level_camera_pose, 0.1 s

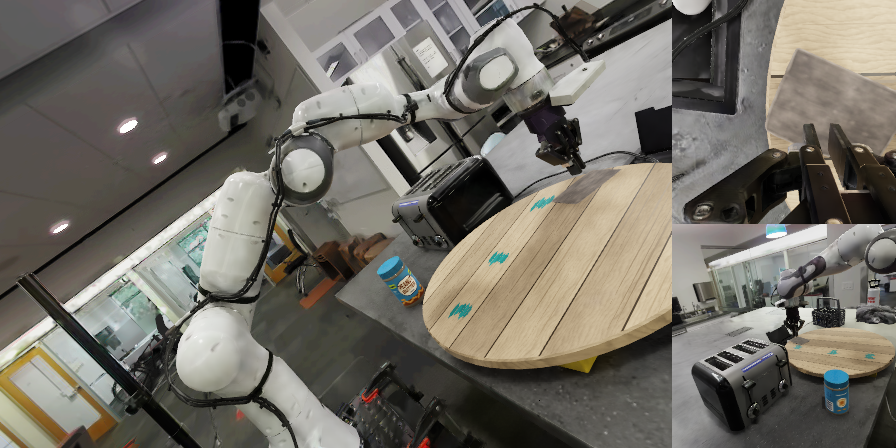R 386 332 748, -1 100 0, -89 -1 -45, 15. Camera 432, -12 15 98, 78 62 0
R596583437499600500411499455015

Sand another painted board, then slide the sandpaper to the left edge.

R597584437499600500411499455014
